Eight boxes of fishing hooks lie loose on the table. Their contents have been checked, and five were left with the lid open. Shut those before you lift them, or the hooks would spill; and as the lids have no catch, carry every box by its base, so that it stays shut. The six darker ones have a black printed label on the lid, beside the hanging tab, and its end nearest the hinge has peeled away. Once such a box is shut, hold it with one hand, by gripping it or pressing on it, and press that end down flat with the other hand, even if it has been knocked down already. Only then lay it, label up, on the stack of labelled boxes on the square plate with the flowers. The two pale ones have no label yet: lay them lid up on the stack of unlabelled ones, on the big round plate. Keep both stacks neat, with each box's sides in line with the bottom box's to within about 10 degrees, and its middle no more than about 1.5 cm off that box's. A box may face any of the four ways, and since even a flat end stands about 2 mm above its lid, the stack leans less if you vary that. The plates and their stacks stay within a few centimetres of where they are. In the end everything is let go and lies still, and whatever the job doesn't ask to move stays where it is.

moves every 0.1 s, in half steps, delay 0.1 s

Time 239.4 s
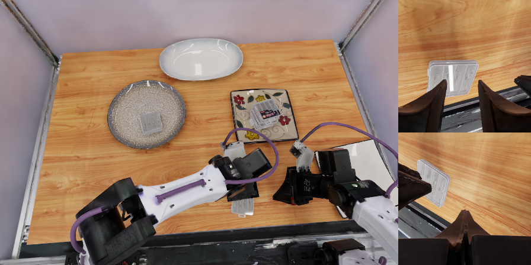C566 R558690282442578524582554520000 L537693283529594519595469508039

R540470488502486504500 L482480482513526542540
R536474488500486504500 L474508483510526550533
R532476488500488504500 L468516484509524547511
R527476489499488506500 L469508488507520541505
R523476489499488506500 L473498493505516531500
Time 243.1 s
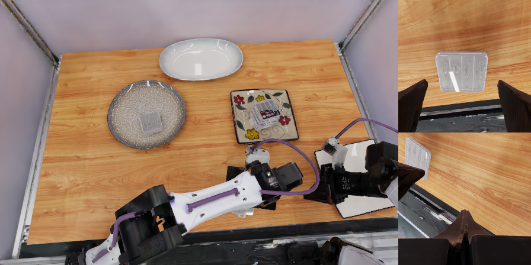C566 R576683282439576521579556526000 L535694280501597526599502486086

L494544499
L494546499
L492546499
L492542499
L492540497499500506500
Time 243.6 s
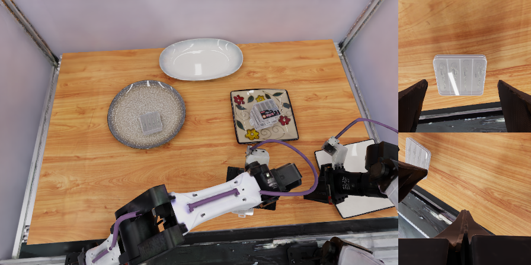C566 R576683282439576521579556526000 L535696280503596526599501486086

L490540497497498506500
L490538497497498506500
L490536497497500508500
L494528499
L496522500
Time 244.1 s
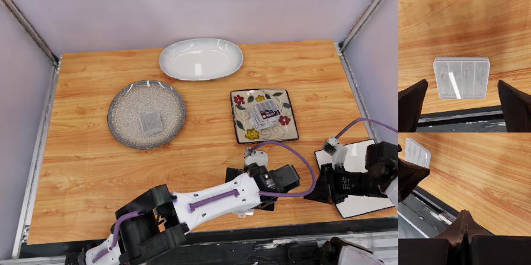C566 R576683282439576521579556526000 L535699280501597526599502486086

L496514500
L498504502
hold
hold
L500504502500500500465
L500504502500498500465
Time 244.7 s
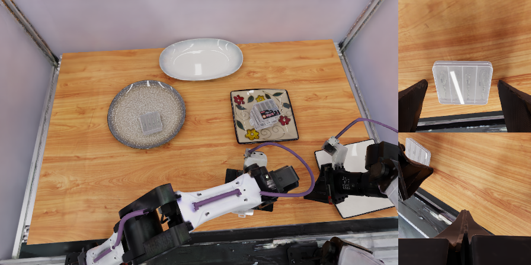C566 R576683282439576521579556526000 L534700280500597525599503486078

L498504502500500500474
L498504502500500502486
L500500502500500500486
L500496502502500498486
L506474503502500496490
L509452505505500493490
L501424512505496493490
L490396519505494493490
L470386537505492493490
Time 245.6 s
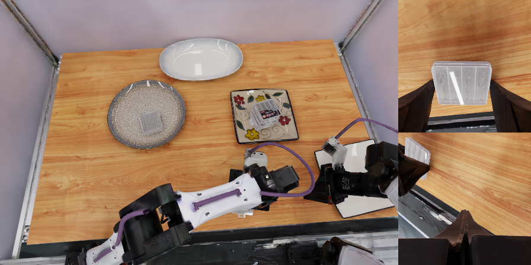C566 R576683282439576521579556526000 L534700280500597525599504486066

L454384553505490491490
L434388567505486491490
L423402574505486493490
L418422567502490496490
L415438557500492500490
